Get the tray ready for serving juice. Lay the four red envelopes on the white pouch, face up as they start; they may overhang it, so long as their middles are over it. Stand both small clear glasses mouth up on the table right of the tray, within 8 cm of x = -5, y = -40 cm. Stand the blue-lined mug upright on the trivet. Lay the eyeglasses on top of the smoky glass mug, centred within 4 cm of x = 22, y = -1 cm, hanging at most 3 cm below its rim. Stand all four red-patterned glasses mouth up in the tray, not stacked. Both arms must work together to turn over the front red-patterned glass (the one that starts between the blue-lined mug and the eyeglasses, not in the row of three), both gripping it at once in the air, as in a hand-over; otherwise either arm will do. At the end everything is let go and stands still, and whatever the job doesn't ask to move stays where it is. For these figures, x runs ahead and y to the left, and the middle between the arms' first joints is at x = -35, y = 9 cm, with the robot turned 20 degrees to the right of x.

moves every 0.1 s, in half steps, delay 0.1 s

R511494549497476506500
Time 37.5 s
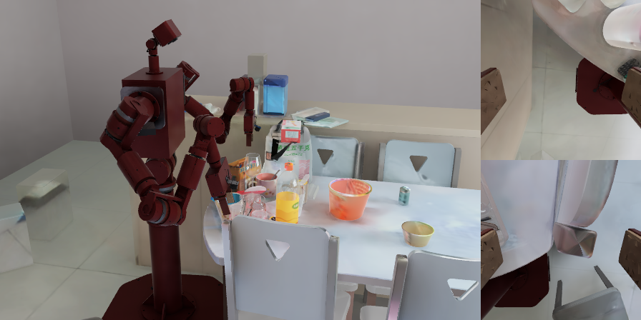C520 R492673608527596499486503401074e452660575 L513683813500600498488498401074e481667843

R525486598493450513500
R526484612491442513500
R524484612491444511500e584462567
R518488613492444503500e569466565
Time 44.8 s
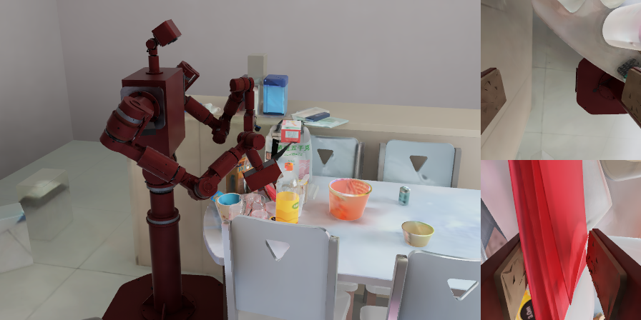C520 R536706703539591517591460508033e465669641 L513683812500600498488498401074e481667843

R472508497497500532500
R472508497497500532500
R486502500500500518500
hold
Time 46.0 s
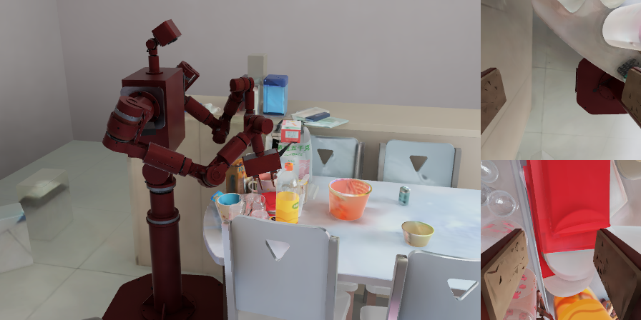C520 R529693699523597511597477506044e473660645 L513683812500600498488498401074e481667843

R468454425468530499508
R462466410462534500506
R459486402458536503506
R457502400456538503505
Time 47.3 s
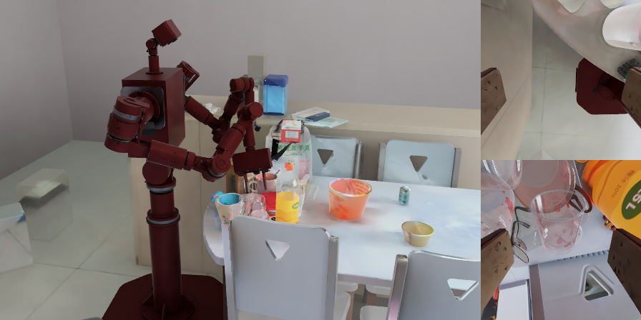C520 R517687670515589457595475480060e477655647 L513683812500600498488498401074e481667843

R504538481474508505500
R504538481474508505500
R504536483474506505500
R503520492486502503460e487502528
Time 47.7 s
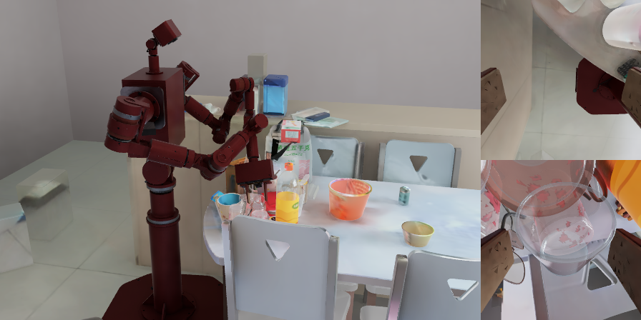C520 R518696666508580440595475480060e475655651 L513683812500600498488498401074e481667843

R502502500496500500460e489506513
R500500500500500500460
R500500500500500500460
R500500500500500500460
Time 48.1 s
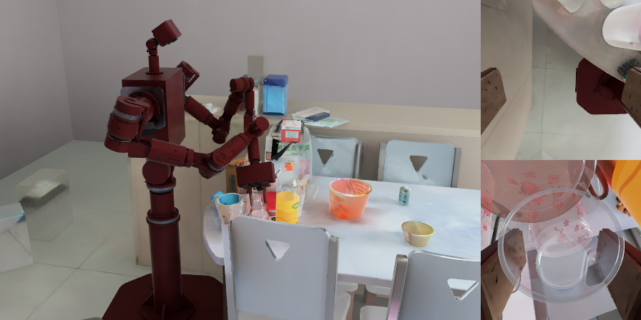C520 R518696665508577437595474480043e474655654 L513683812500600498488498401074e481667843

R495474494
R491448487500502498490
R492452467508520483490
R492462449517534468490
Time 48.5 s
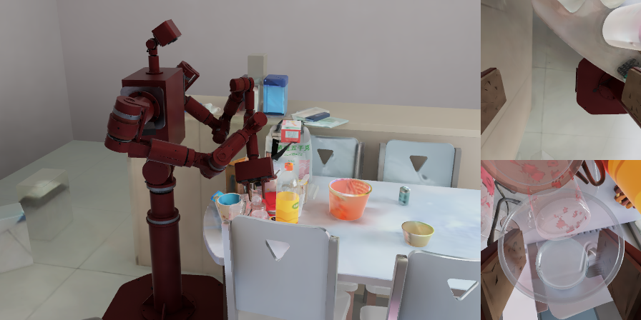C520 R517690663508578438593472477043e475655651 L513683812500600498488498401074e481667843

R492474428523548455490
R491482416528558447490e471554433
R491490416528560447490e458560444
R490500423528560447490
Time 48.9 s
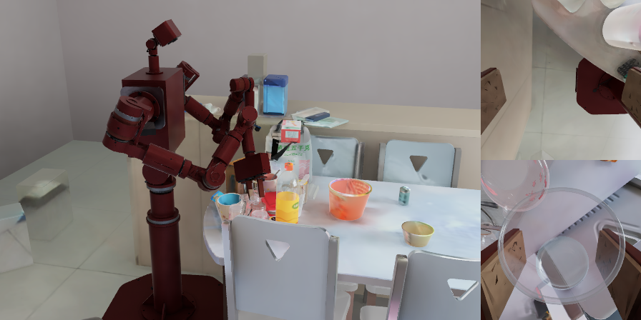C520 R516684648516584448562451439043e472663638 L513683812500600498488498401074e481667843

R490510431528560445490
R489520437526560445490
R488528443526560447490
R486532447526560447490
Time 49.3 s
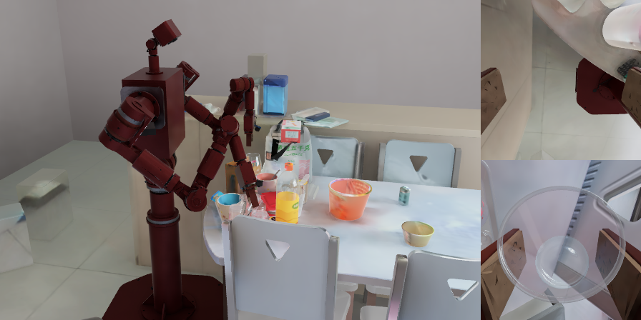C520 R514686634531584456504453412043e458676630 L513683812500600498488498401074e481667843

R485538451525558449490
R485542453525556451490
R488550463520546458490
R489560473516536466490
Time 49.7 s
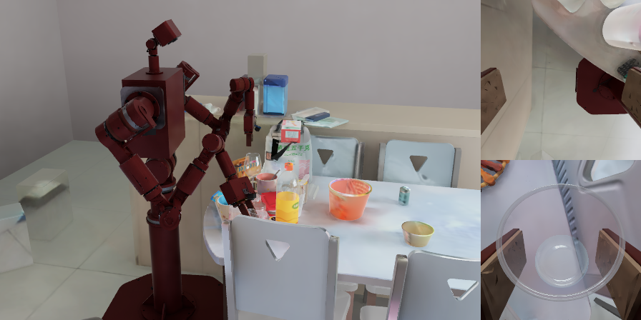C520 R512694624544578455450480416043e438687628 L513683812500600498488498401074e481667843

R490574485512526477490
R493582493506518485490
R494570497505512491490
R496556496503508494490
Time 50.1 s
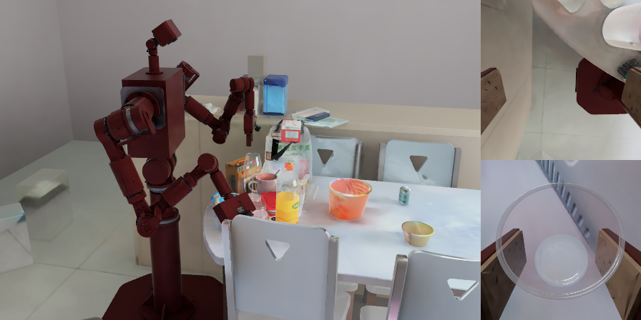C520 R510710621548574453432497426043e421691627 L513683812500600498488498401074e481667843

R498538498
R498526498
R500512498
hold
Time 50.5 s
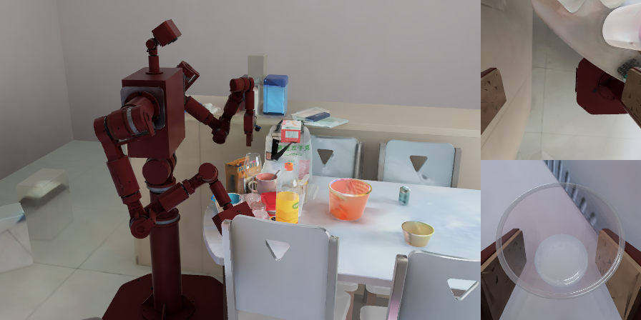C520 R510717621549573452430500428043e415692626 L513683812500600498488498401074e481667843

hold
hold
R498500500500500500516
R500500500500500500516
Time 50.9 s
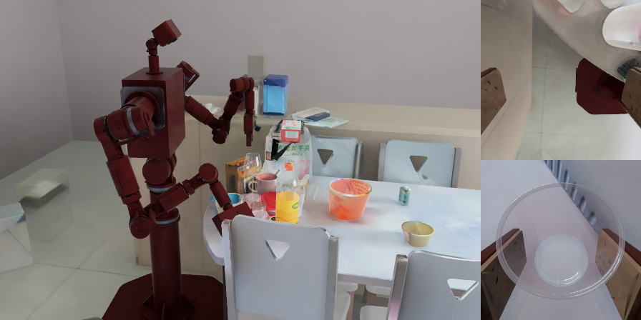C520 R510718621549573452430500428046e415692626 L513683812500600498488498401074e481667843

R500500500500500500509
hold
hold
hold
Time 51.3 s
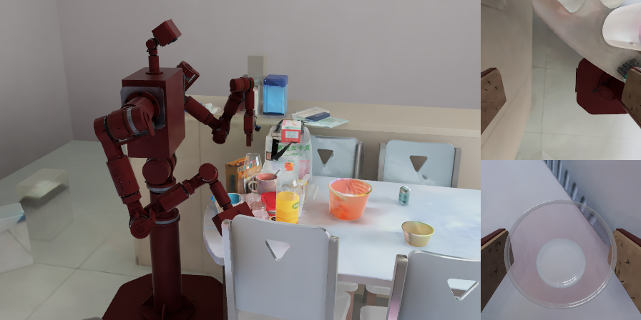C520 R510717621549573452430500428060e416692626 L513683812500600498488498401074e481667843

R502464504
R505428506
R507426511499480506500
R506436519499462512500
R507448523500444518500
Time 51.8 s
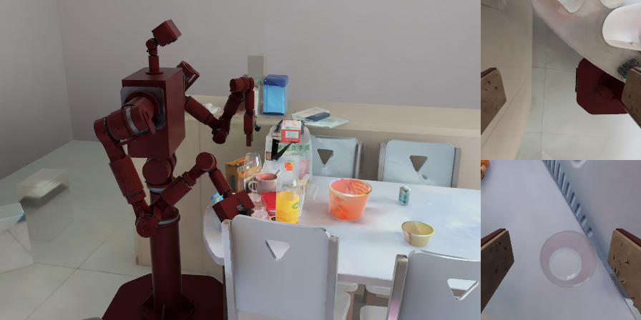C520 R510705623551575457439496421060e422691626 L513683812500600498488498401074e481667843

R507458527499426524500
R505462528499420526494
R505462528499418528494e579466431
R505464532499416528500e590456436
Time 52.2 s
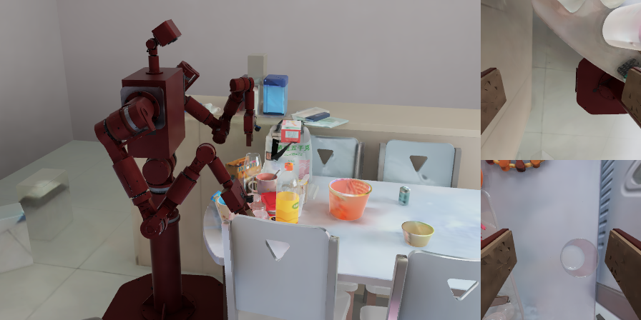C520 R511696630551585487494488401055e434687616 L513683812500600498488498401074e481667843

R503466532497416528500
R502472538497416528494
R501476544499416528494
R496482553499416528493
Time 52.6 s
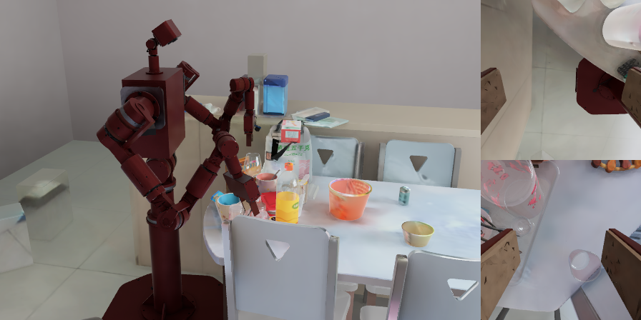C520 R512690637530595513559493419051e453677607 L513683812500600498488498401074e481667843

R494490557497416528494
R493496563497416528492e574442512
R491500567495416531493e571438526
R491500565495416531493
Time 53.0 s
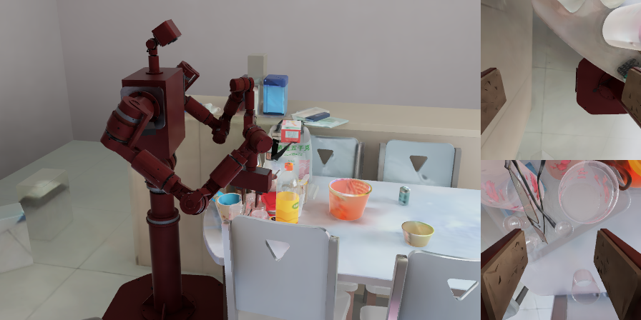C520 R510689650495598520596510473041e468665610 L513683812500600498488498401074e481667843

R491500567497416528494
R496498539498454516500
R499498508498494502500
hold
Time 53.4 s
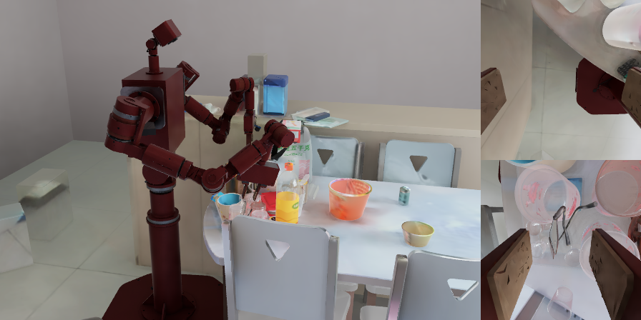C520 R509688661472596511595525517035e479655619 L513683812500600498488498401074e481667843

hold
hold
hold
R496514504500498500500
R493530509
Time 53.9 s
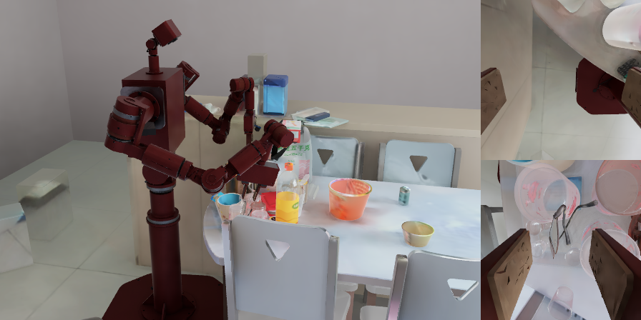C520 R508689661473596510595525517035e478656619 L513683812500600498488498401074e481667843

R489536509
R489536507500498500500
R491534507
R491534507500496500500
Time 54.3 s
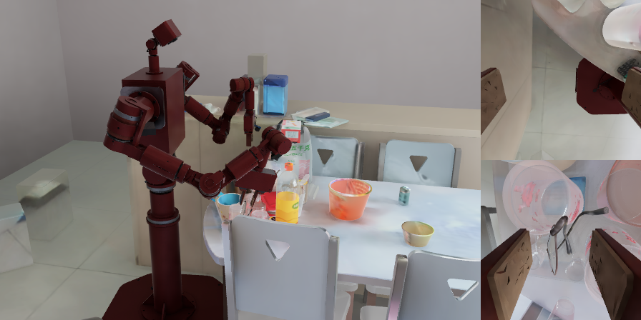C520 R506696662472596510595526517035e476660619 L513683812500600498488498401074e481667843

R494520505500498500465
R498506502500500502465
R500500500500498500487
R500500500500500500488
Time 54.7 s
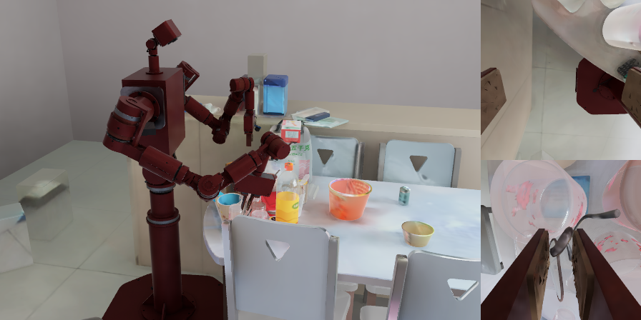C520 R505700663471595510595527518013e474662619 L513683812500600498488498401074e481667843

R500500500500500500488
R500474498
R502450498
R502436498
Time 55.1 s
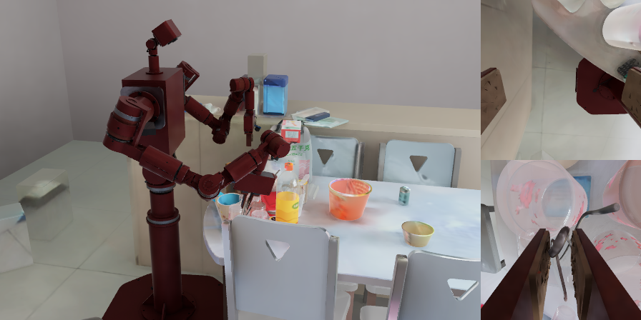C520 R505697662471595509595526519012e475660619 L513683812500600498488498401074e481667843

R502428496
R502418500502498498490
R502410504e526458519
R512436533505482473490
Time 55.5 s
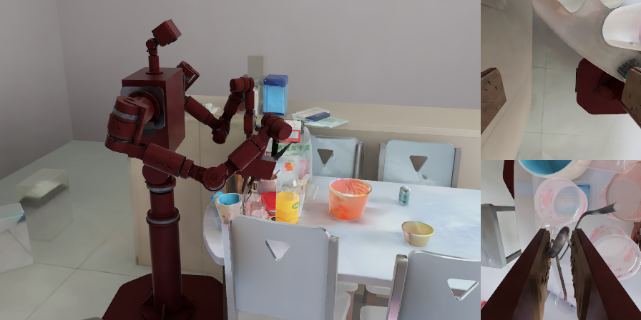C520 R505680662472596510595526520011e480654621 L513683812500600498488498401074e481667843

R521466562511466451490
R522482574514460444490
R523486580516458440490
R527492582515458438490
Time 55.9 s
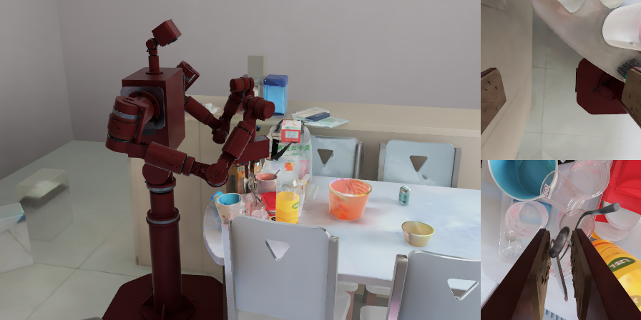C520 R510672675505599516589488544011e481653624 L513683812500600498488498401074e481667843

R533496583515458438490
R545508586514460442490e460554500
R558518588514462444490e450564499
R566528589514464446490
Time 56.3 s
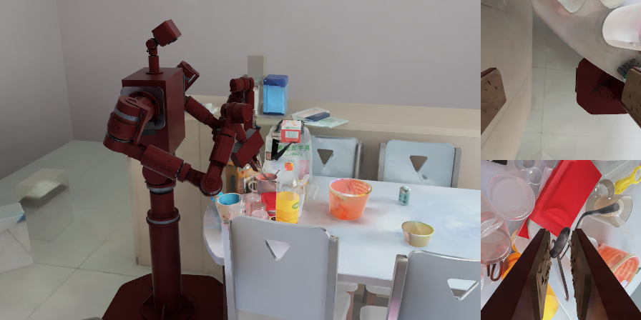C520 R520672695541584534554447565011e475661623 L513683812500600498488498401074e481667843

R570534591512464446490
R570538585513466450490
R569540579511468455490
R565544565508478467490e479520506
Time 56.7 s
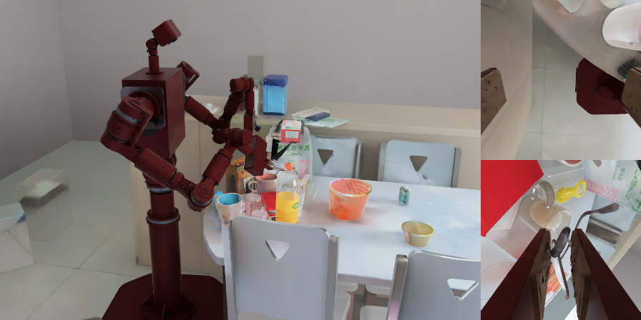C520 R536678715558559556508427568011e466671619 L513683812500600498488498401074e481667843

R560546554508484479490e492510517
R558550548506488485490
R557550542505492487490
R531526523501496494490
